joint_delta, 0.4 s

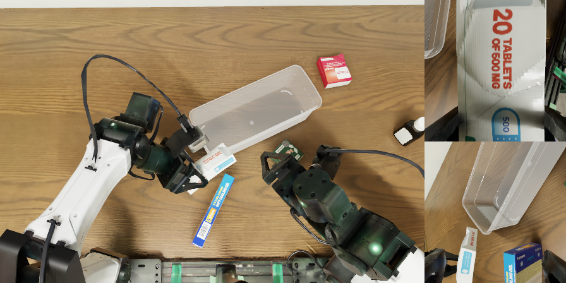R joints 47 42 40 -38 14 79, 206 -95 212, 68 37 -63, -35 -60 -72, 70. L joints -17 82 55 -56 45 32, 207 66 148, -12 -70 -70, -73 -41 54, 52. Camera 25 34 900, 32 0 -95, -1 -100 0

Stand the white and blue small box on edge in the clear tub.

R543547559471534598499 L450542573500537407498
